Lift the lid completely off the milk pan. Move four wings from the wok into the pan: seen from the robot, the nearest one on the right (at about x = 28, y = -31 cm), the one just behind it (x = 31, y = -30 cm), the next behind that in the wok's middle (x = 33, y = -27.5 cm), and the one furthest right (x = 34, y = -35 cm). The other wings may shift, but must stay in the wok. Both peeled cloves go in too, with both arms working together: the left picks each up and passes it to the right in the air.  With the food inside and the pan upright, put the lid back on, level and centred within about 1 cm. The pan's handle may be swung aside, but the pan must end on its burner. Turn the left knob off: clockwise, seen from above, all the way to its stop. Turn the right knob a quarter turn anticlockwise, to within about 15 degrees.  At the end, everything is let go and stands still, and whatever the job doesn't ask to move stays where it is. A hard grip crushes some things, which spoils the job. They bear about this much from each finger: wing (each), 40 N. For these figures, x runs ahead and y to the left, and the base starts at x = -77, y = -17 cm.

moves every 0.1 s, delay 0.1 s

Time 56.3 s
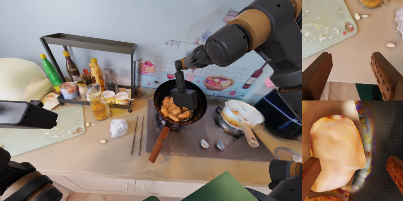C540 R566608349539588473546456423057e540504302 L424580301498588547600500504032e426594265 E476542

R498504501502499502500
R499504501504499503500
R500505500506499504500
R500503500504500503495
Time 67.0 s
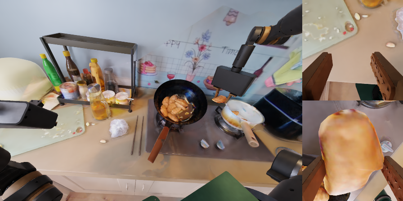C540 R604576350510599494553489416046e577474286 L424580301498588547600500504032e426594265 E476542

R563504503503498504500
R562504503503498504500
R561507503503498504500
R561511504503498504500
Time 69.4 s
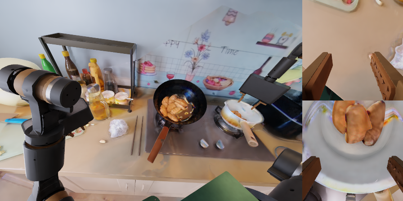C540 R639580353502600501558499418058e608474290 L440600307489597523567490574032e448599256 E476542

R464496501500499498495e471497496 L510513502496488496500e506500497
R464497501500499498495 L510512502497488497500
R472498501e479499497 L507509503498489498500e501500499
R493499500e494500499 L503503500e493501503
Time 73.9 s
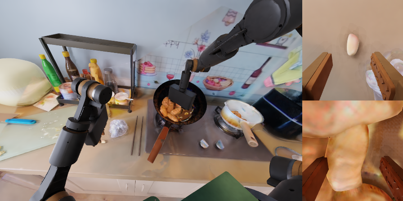C540 R556611359513599497565489425044e549493299 L456618312501600500502500600032e448599256 E476542

R503502497497500498500
R500504501501499501500
R498504502502500502500
R497504503502500502500
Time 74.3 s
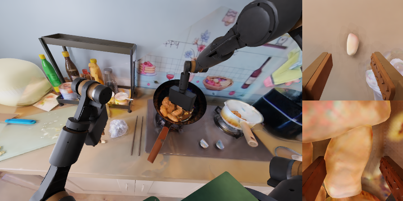C540 R557613358515599495565486425044e548494300 L455618312501600500502500600032e448599256 E476542

R499503502
R500503500
R500503501502500502495
R500502501504500504495
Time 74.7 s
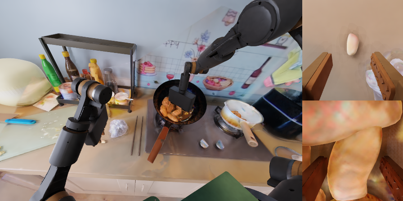C540 R556614359512599498565491425042e549493300 L455618312501600500502500600032e448599256 E476542

R499501500502500502490
R499501500500500501491
R499502501501499501491
R499501501501499501493
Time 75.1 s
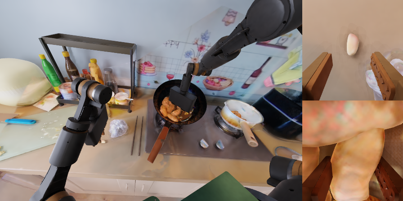C540 R556614359510600501566494425031e550492299 L455618312501600500502500600032e448599256 E476542

R500501500500500500490
R500501500500500500490
R500501500500500500490
R500501500500500500495
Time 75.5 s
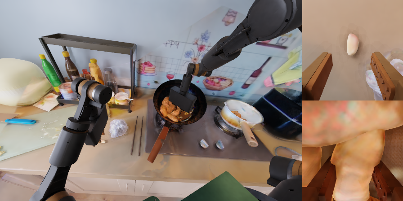C540 R556614359509600501566495425026e551492299 L455618312501600500502500600032e448599256 E476542

R500501500500500500495
R500500500500500500495
R500500500500500500505
hold
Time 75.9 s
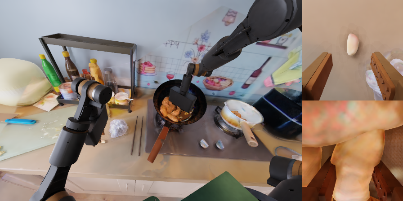C540 R556614359509600502566495425026e551491299 L455618312501600500502500600032e448599256 E476542

hold
R498498499 L500512500500506500500
R496494497 L499524501500511500500
R495487496 L498522500499506501500
R494481496 L499516499
R503466497498501499500 L500510499500500500495
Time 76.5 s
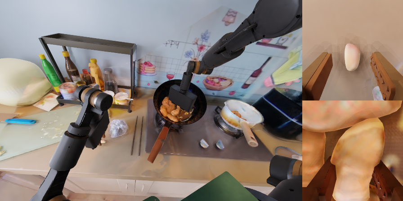C540 R554610357509600501566495425026e551490296 L455626312500600500511500599032e445603254 E476542

R513452498497502498500 L500506499500500500495
R516448500497502498500 L500502500500500500490e493502502
R516448499497502498500 L500500500500500500490e492501503
R525454499497502498500 L499500501500500500490
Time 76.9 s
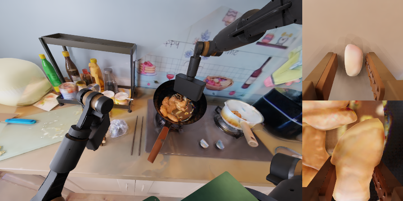C540 R559587355512599494564488424026e555484289 L455628312500600500511500599020e444605254 E476542

R534459499497502498500 L500501500500500500490
R549474499497502498500 L500497500500500500492
R562489500498502498500 L500493500500500500493
R566497498498502499500 L500482500500500500494
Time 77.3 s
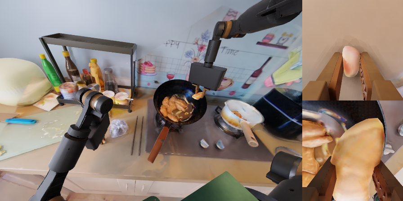C540 R580575355515598490561482423026e565479289 L455627312500600500511500599012e444604255 E476542

R566502498498502499500 L500473500500500499495
R566503499497502499500 L500483501500500500495
R567503499497502499500 L501496502500500500505
R567504499498502499500 L501500501e492501503
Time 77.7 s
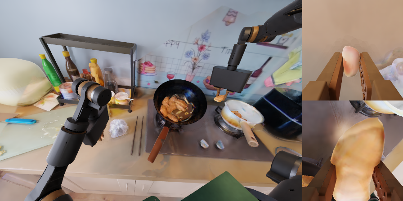C540 R606576354517598486559479422026e577477294 L455619312500600500511500599012e445600257 E476542

R566504499498502499500 L500500500e491502503
R566504498498502499500 L498500500
R567506498497502499500
R552521495
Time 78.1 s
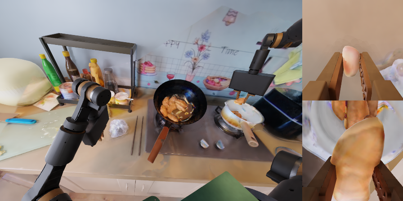C540 R636577353518597483557475422026e593478300 L455619312500600500511500599012e443600257 E476542

R537536493
R522543490
R512546490
R506537492
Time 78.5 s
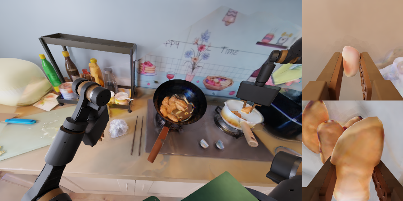C540 R651592350519597482556475421026e604482306 L455619312501600499511500599012e443600257 E476542

R504527493
R502513496 Le494501502
R500503498 Le494501502
hold
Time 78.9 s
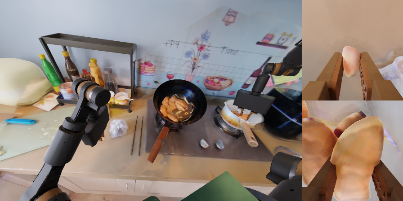C540 R652602348519596481556474422026e607484309 L455620312501600499511501599012e442600258 E476542

hold
hold
R500499501500501500516 L504478501509504497500
R500499501500501500516 L507456502518508494500
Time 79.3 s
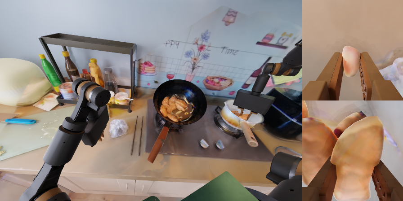C540 R652602348518596481556474422029e606484309 L455617312501600502512497599012e442600258 E476542

R499496501500500500509 L511454502520509493500
R498493501 L513456502520509493500
R494472506 L511471502521509493500
R490451510 L509485501521509493500
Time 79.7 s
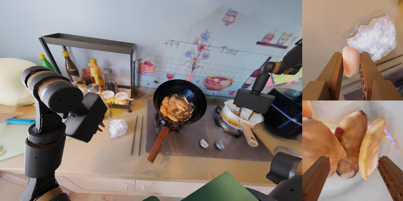C540 R651599348518596481556474422042e605483308 L460598313514594532523466591012e442601257 E476542

R476451509500499501500 L509492500520509493500
R462458504500499502500 L510492501520509492500
R447477497499498504500 L511492500520510493500
R436494492498497506500 L511492499520510493500
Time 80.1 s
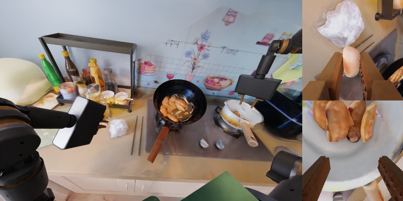C540 R635579350515597480559475423042e595478300 L465592315533573559529432567012e436614250 E476542

R433499489498497507500 L511492499520509493500
R433499488498497506500 L511493499519509493500
R433499488498497506500 L506499498510505496500e500518481
R433500489498497507500 L501504498e509505492
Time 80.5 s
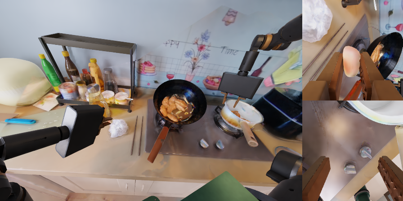C540 R605580345506597477565479427042e584476294 L468589315546553572528415544012e431624242 E476542

R434500489497497507500 L502501499
R434499488497497506500
R433499488498497506500
R433500488498497506500
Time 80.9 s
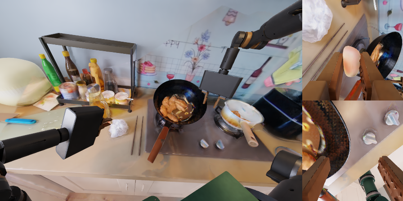C540 R575579341496597474570484430042e575476289 L469589315546552572528415544012e433625241 E476542

R434500488498497506500 Le509498499
R433500488498497507500 Le511498498
R433500488497497507500
R434500488497497506500
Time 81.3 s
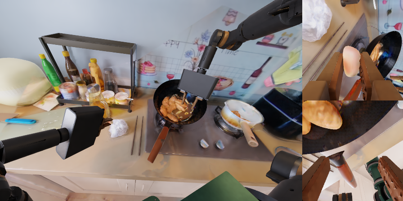C540 R549579336488595471574489433042e566477287 L469588314547552571528415544012e435625240 E476542

R434500488498497506500
R433500487498497506500
R433501487498497506500 Le510498498
R434501487498497507500 Le511498498
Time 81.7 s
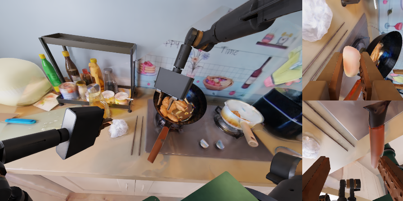C540 R519579331480592468577494436042e557482287 L469589314547552571528415544012e435625240 E476542

R439501486497497506500
R443501485496496505500
R446502484496496504500
R449503484496496503500
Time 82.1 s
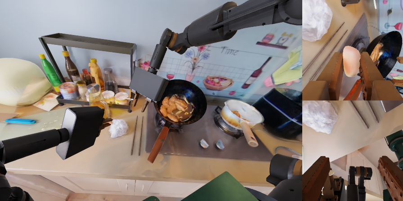C540 R493579325473589462580499440042e548488290 L469589314547552571528415544012e437625239 E476542

R450502484496496504500
R450502483496496504500 Le510498499
R473502490497498502500 Le509498499
R494501498
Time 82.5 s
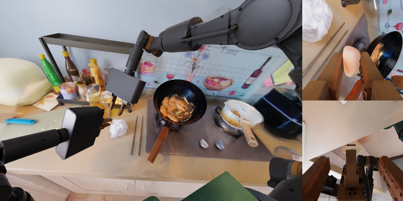C540 R472580319471585456583500445042e541496293 L469589314546552571528415544012e439624239 E476542

hold
hold
hold
hold
R499510495
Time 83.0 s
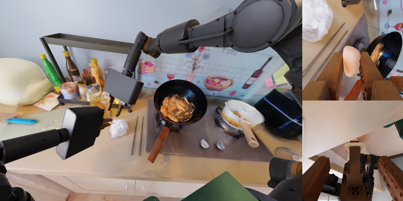C540 R471580318471584455584500445042e539497293 L469589314547552571528415544012e439624239 E476542

R497520489
R496519488
R495516490
R496512493500500500495
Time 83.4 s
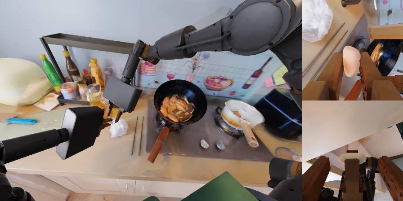C540 R470587315471585456583500444042e538497292 L469589314547552571528415544012e440624239 E476542

R497509495500500500495
R498505497500500500491
R499502498500500500491
R500500499500500500491
